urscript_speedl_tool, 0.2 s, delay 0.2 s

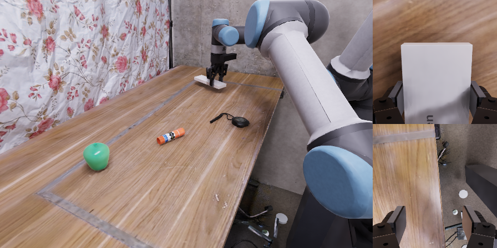R 456 122 1052, 1 100 0, 84 0 -54, 52. L 156 390 1127, 0 100 1, -77 0 -63, 54. Camera 436, 0 49 87, 100 0 0

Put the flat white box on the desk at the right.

speedl(in_tool([0.000, 0.000, 0.000, 0.00, 0.00, 0.00]), a=5) # right
rq_move(99) # right
speedl(in_tool([-0.002, -0.001, 0.027, 0.00, 0.00, 0.00]), a=5) # left
rq_move(213) # left
